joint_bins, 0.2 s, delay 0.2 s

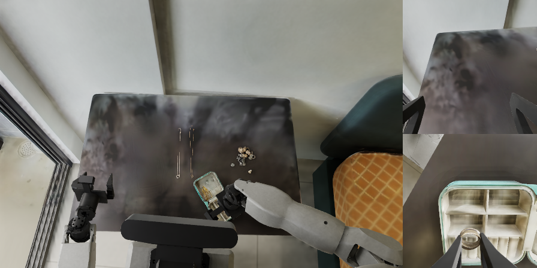R joints -38 -52 75 118 30 -24 77, 354 -123 51, -6 8 -99, 77 64 0, 18. L joints -37 8 16 -129 11 24 7, 412 346 160, 94 2 -34, 1 -100 -4, 89. Camera 63 -33 1276, 44 2 -90, 7 -100 1

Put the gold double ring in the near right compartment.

128 128 128 128 128 128 128 0 128 128 128 128 128 128 128 252
